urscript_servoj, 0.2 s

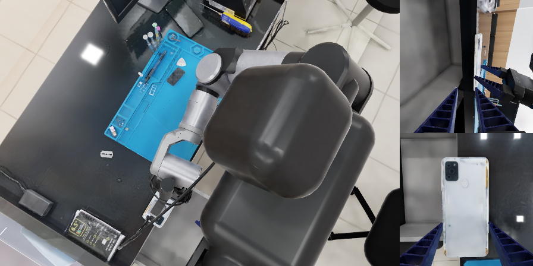R joints -62 -6 81 -90 -46 69 -81, 199 157 14, 0 34 -94, 100 -1 0, 77. L joints 18 36 -90 -79 -101 90 -137, 63 189 13, 95 0 -32, 32 0 95, 31. Camera 117 88 1089, 9 -15 -99, -87 -50 0
servoj([-1.0883, -0.1097, 1.4164, -1.5655, -0.8074, 1.2036, -1.4185]) # right
rq_move(65) # right
servoj([0.3136, 0.6266, -1.5705, -1.3733, -1.7648, 1.5730, -2.3910]) # left
rq_move(180) # left

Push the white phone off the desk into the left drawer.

rq_move(81) # right
servoj([0.2493, 0.5901, -1.5354, -1.3073, -1.7740, 1.5811, -2.4227]) # left
rq_move(164) # left
